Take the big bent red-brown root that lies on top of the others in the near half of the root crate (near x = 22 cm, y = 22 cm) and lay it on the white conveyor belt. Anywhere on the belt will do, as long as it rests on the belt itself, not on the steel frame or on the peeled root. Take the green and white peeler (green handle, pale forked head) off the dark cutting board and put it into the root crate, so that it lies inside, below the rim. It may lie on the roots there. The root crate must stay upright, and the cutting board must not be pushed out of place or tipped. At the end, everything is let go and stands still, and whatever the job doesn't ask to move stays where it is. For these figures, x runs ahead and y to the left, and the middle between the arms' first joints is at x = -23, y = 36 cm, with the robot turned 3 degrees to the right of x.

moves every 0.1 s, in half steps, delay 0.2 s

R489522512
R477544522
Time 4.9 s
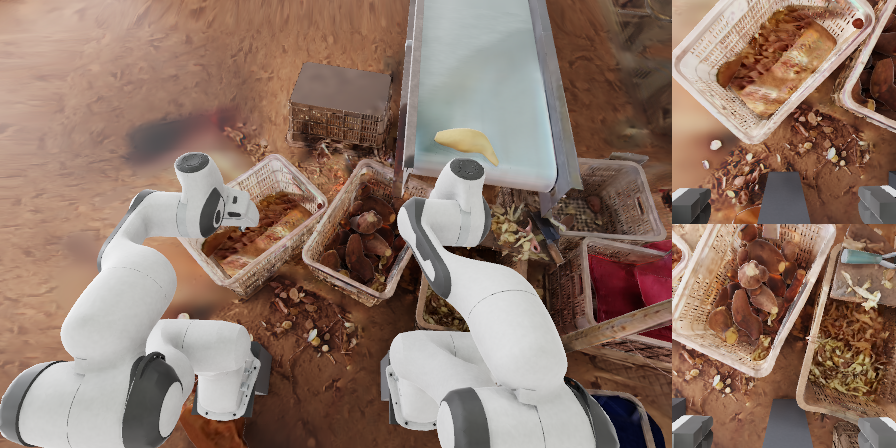C563 R564727359499600499600501496078e561642244 L422732363498600497600501497078e419641251

R466570531
R457592536
R450604540
R461580529
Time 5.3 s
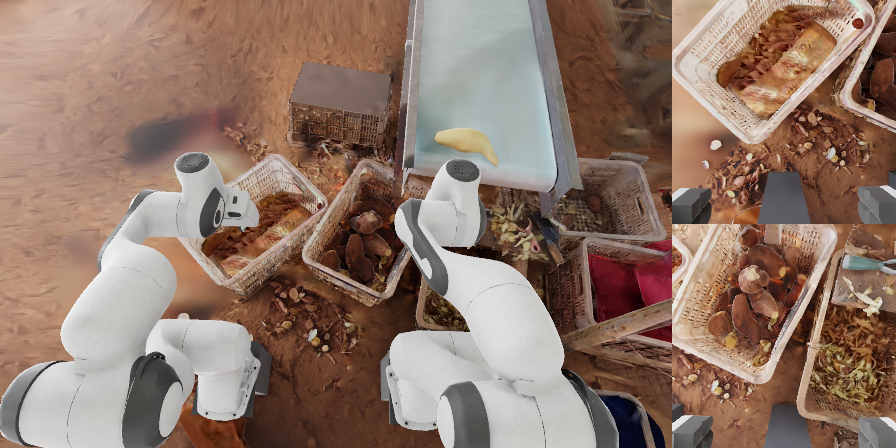C563 R563729361500600501600500496078e561641246 L422732363498600497600501497078e419641251

R461578531494500502500
R460578533
R453582539
R461566531
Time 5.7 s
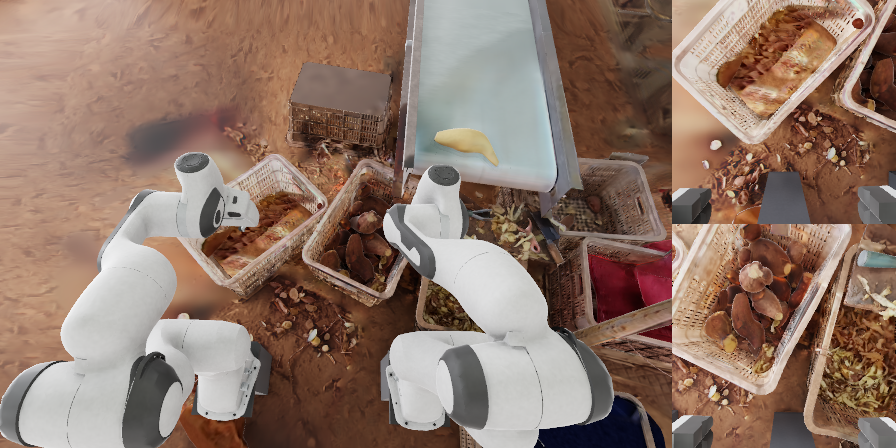C563 R557742366501600500600499498078e561637260 L422732363498600497600501497078e419641251

R459570531
R457574538
R453582544
R460568535
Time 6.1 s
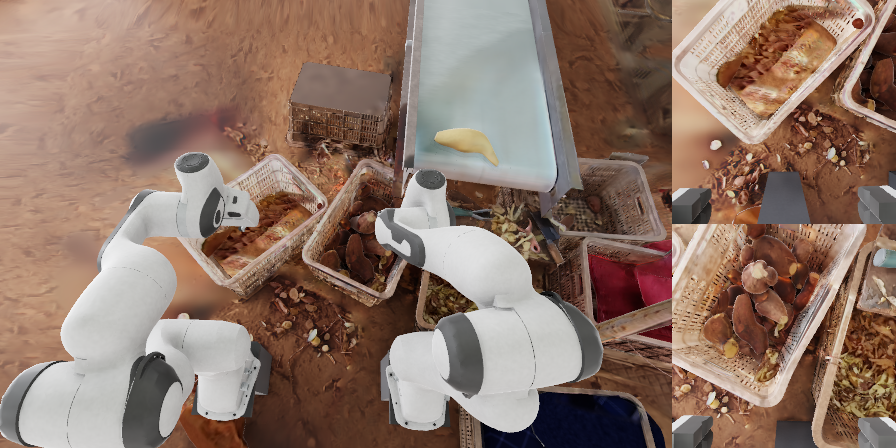C563 R553751370501600500600499498078e560635270 L422732363498600497600501497078e419641251

R459574536
R457578538497500503500
R453584544
R462568534
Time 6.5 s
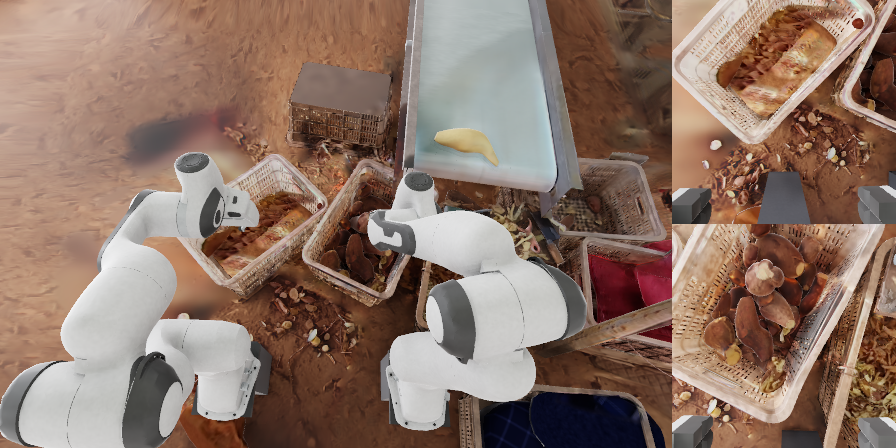C563 R548761375500600500600500498078e559636285 L422732363498600497600501497078e419641251

R462574534
R462578539
R457586544
R465570536
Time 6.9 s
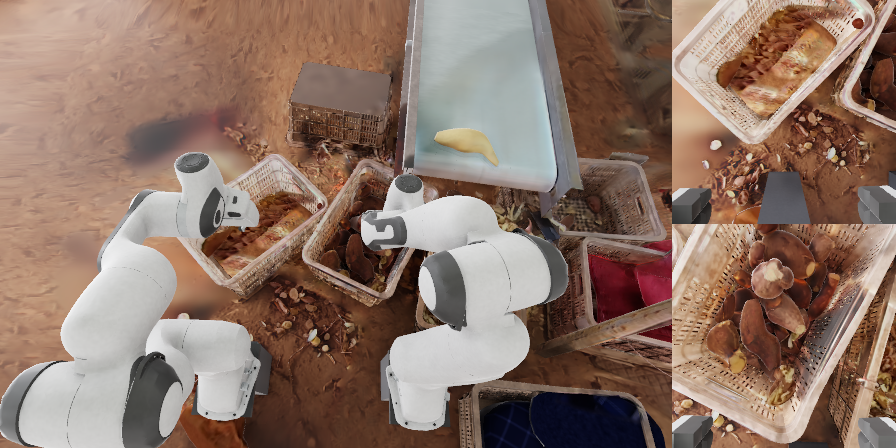C563 R543770379499600500600501498078e558638298 L422732363498600497600501497078e419641251

R463578536
R464582538
R458588542
R468572533
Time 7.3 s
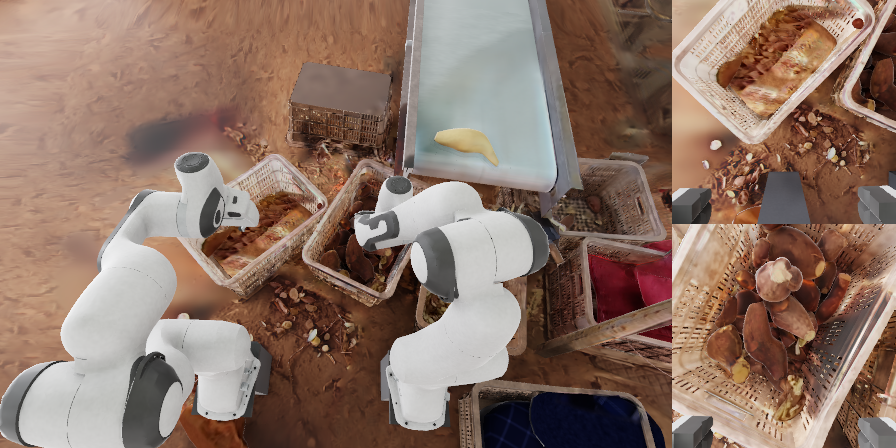C563 R539778383499600500600501498078e557641308 L422732363498600497600501497078e419641251

R469578535499498498500
R472584538
R471592542
R477576534
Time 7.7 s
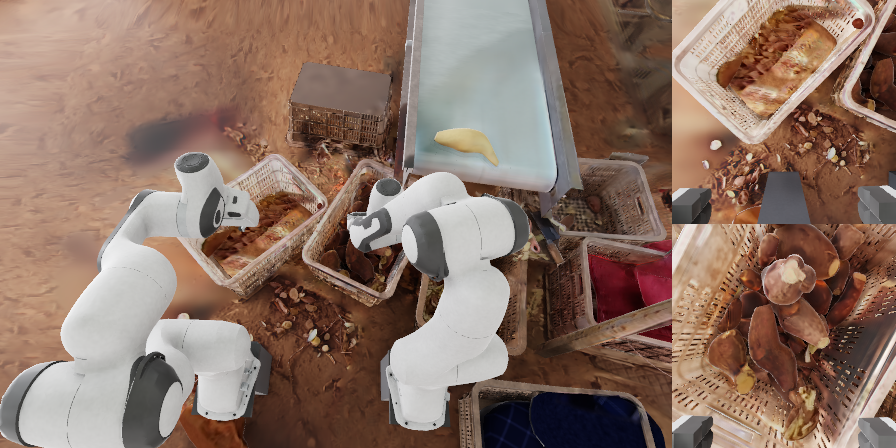C563 R533789388498600500600502499078e554648321 L422732363498600497600501497078e419641251

R477582534
R477586534
R474594537
R480576529
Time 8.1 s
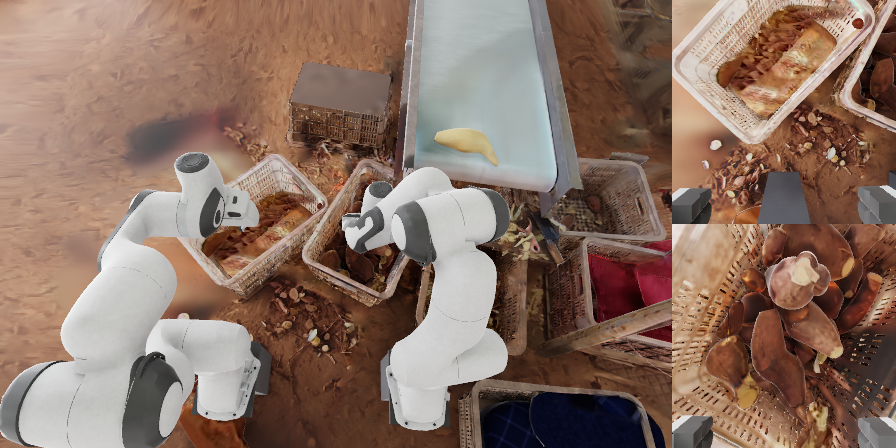C563 R529798392498600500600502499078e551655330 L422732363498600497600501497078e419641251

R480584529
R480590531
R479598536501498496500
R483580528
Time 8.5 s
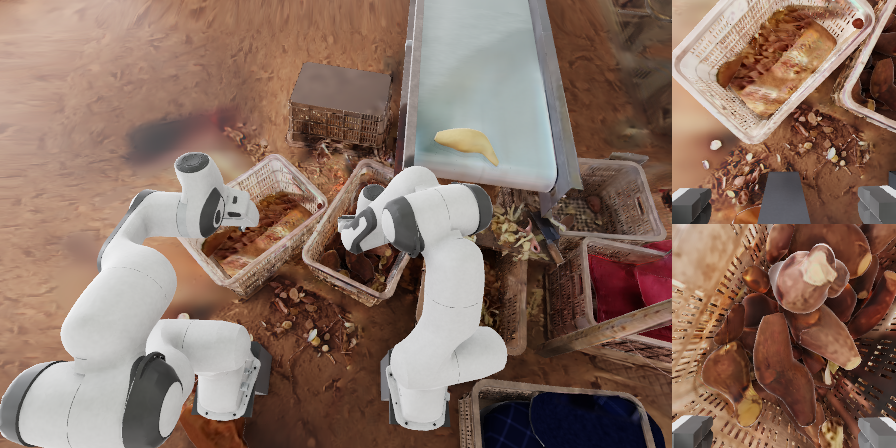C563 R526808395498600499600502499078e548664338 L422732363498600497600501497078e419641251

R483586528
R485584526
R485582526
R487578525
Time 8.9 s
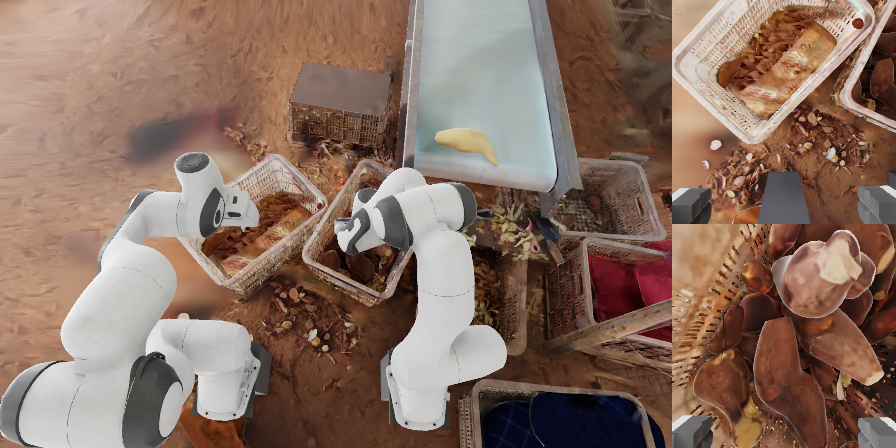C563 R523818398499600499600501499078e545672343 L422732363498600497600501497078e419641251

R490564522
R493554519
R496546516
R496540514
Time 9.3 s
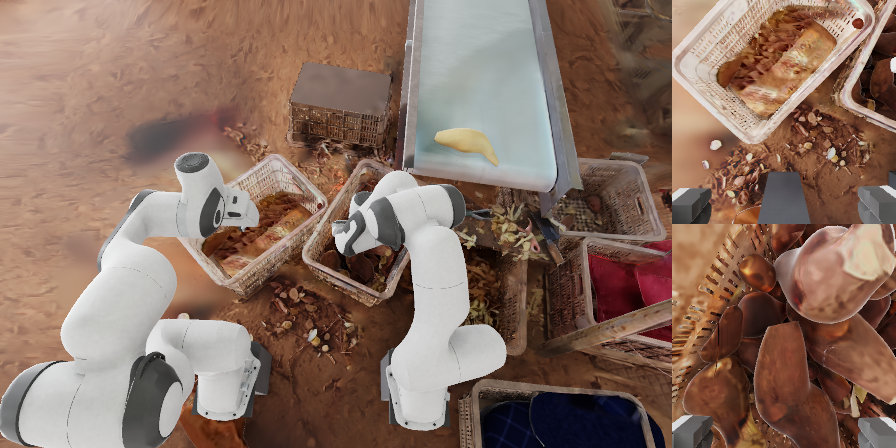C563 R521828401499600499600501500078e543681348 L422732363498600497600501497078e419641251

R497538511
R497536509
R497536509
R496536507
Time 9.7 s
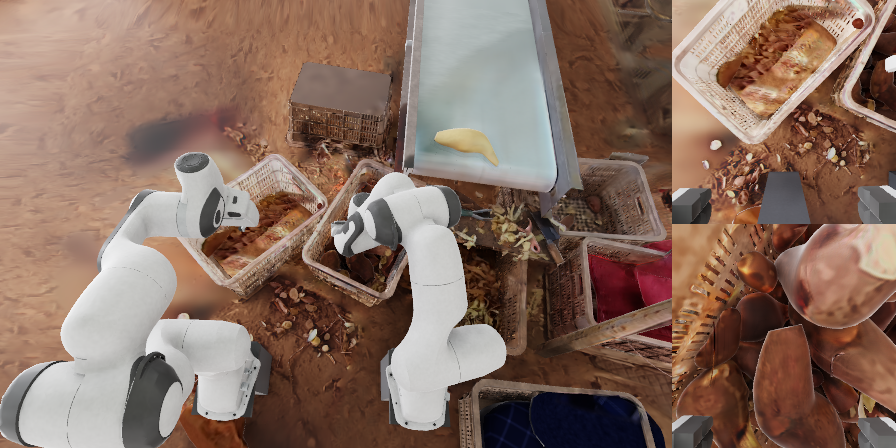C563 R520832402499600499600501500078e542685350 L422732363498600497600501497078e419641251

R498534507
R500528506
R500522506
R502518506
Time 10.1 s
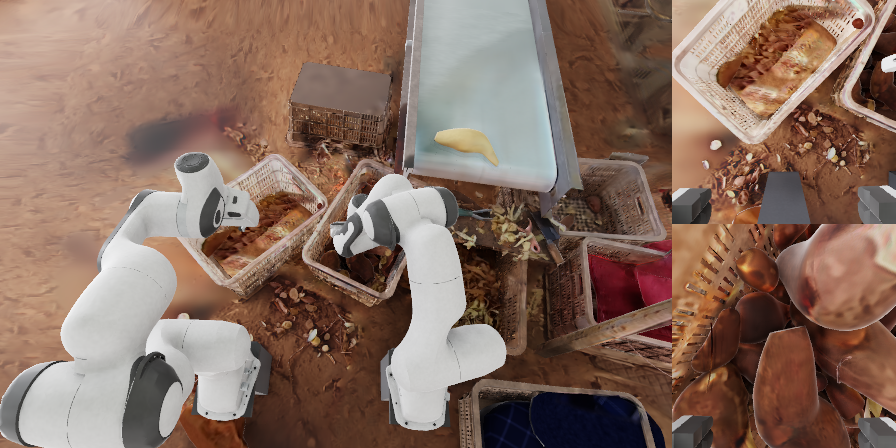C563 R519834403499600499600501500078e541687351 L422732363498600497600501497078e419641251

R501514504
R501514504
R501514502
R501514502
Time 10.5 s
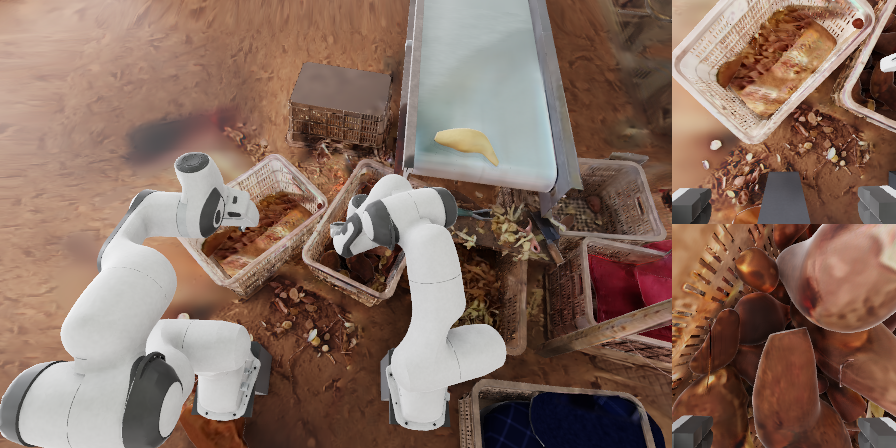C563 R519835403499600499600501500078e541688351 L422732363498600497600501497078e419641251

R501512502
R501506502
hold
hold
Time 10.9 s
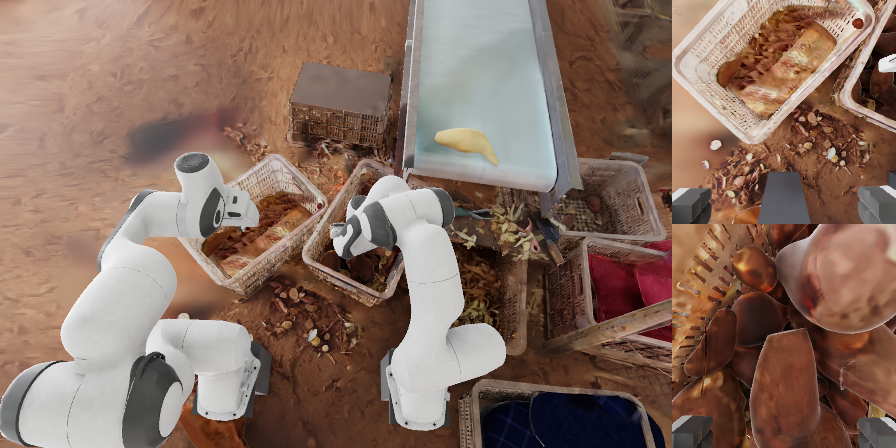C563 R519837403500600499600500500078e540690351 L422732363498600497600501497078e419641251

R500496500
hold
hold
hold
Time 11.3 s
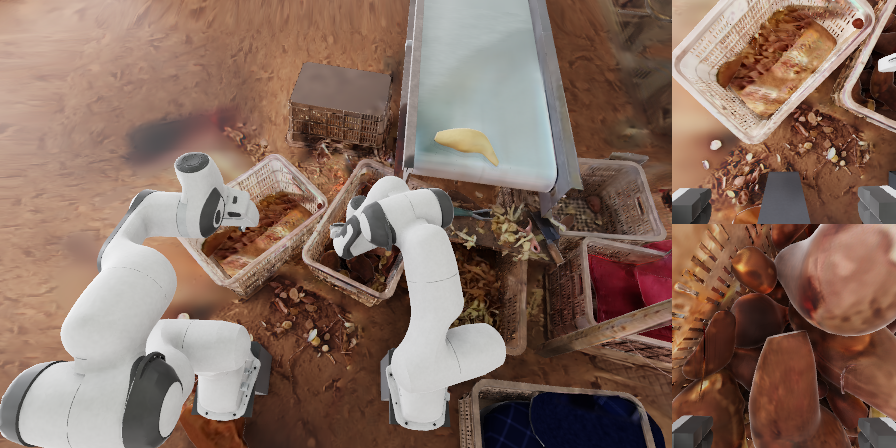C563 R520837404500600500600500500078e540690351 L422732363498600497600501497078e419641251

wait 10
R499526498500496500500
R499552496
R499570496500494500500
R498580501
R496580507
R496572514
R496562516
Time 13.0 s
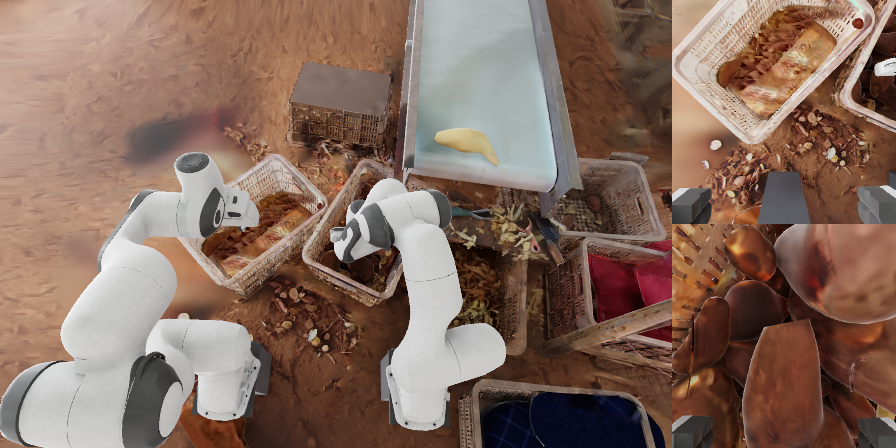C563 R520843401501600499600499501078e539694353 L422732363498600497600501497078e419641251

R497552518
R496540516
R498536515
R498534513
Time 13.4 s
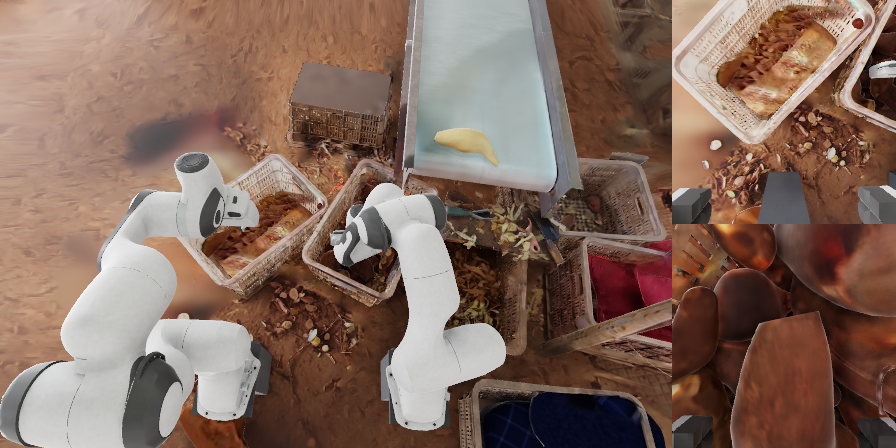C563 R520849401500600498600500501078e539700354 L422732363498600497600501497078e419641251

R498536513
R499538511
R499534511
R499530511
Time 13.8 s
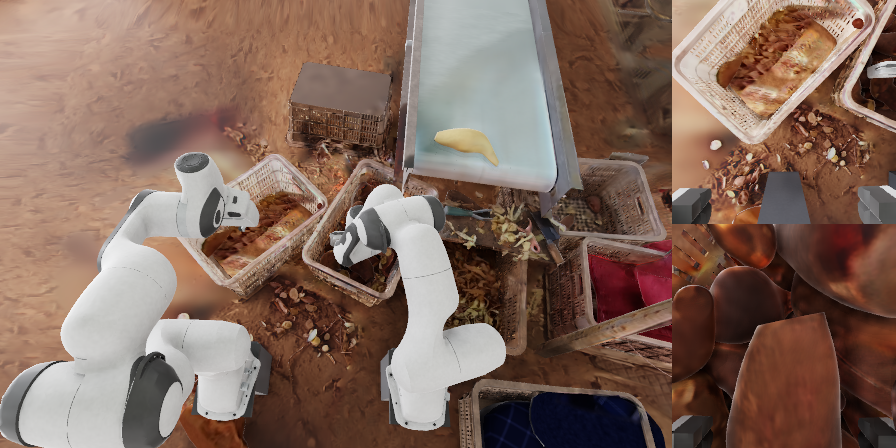C563 R519852402500600498600500501078e539703355 L422732363498600497600501497078e419641251

R499524511
R500522513
R499520511
R499520511
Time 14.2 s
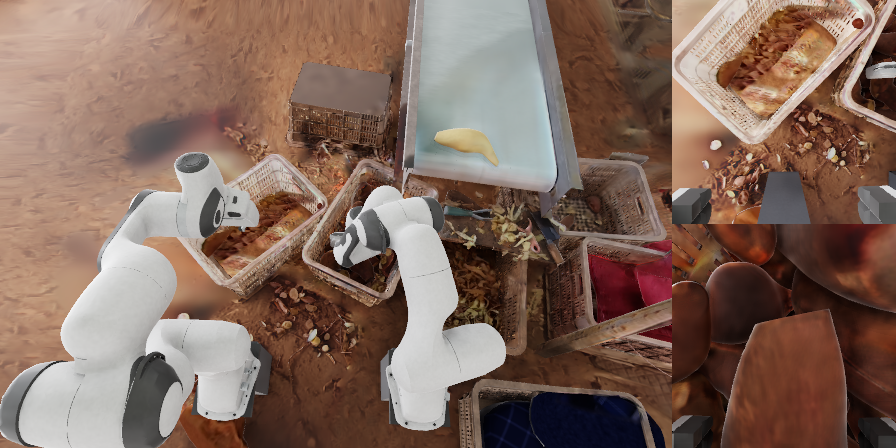C563 R519854402500600498600500501078e539705355 L422732363498600497600501497078e419641251

R500518508
R500514508
R502508506
R501502504
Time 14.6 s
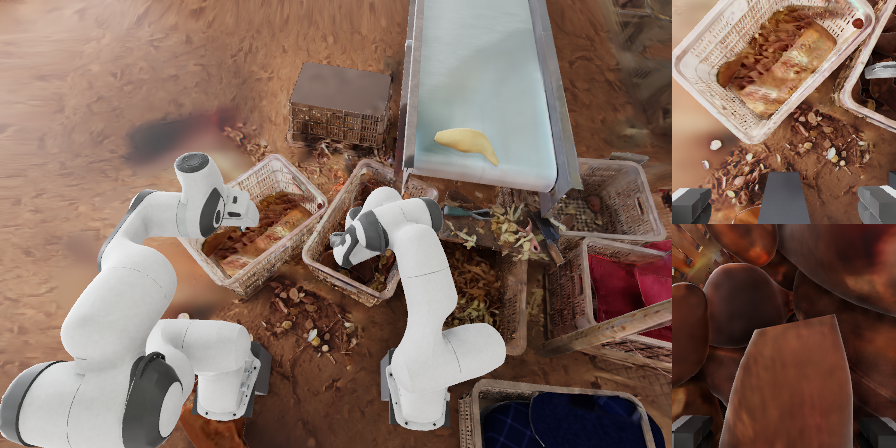C563 R519855403500600499600500502078e538706355 L422732363498600497600501497078e419641251

hold
R500496500
R500496500
R499496498
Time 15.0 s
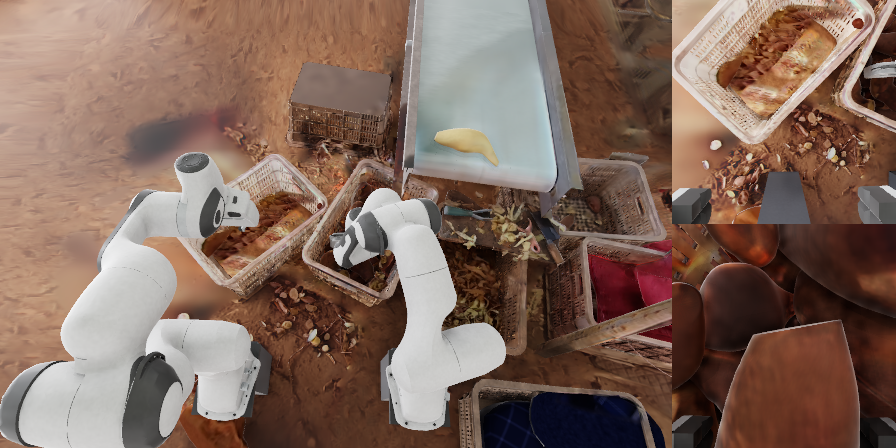C563 R519857403501600500600499503078e538708355 L422732363498600497600501497078e419641251

R499496498
R499496498
R499496498
R499496498
R499496498
R499496498
R499496498
R499496498
R499496498
R499496498
R499496498
R499496498
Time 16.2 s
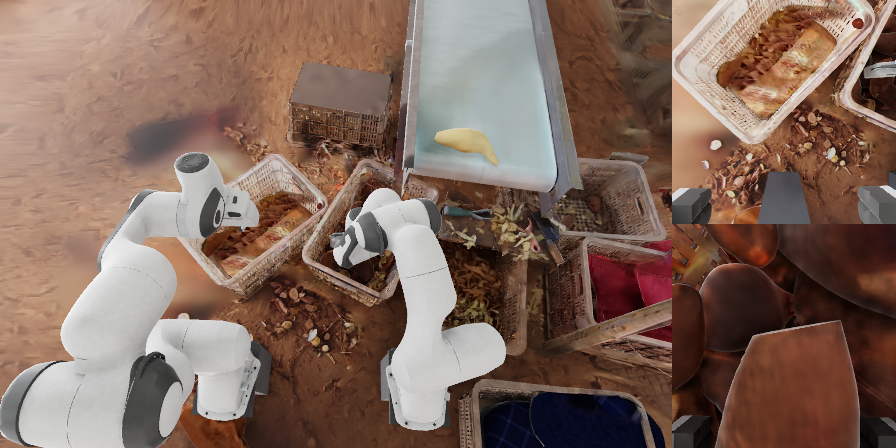C563 R519857403500600500600500503078e538708355 L422732363498600497600501497078e419641251

R499496498500500500460
R499496498500500500460
R499496496500500500460
R499496498500500500460
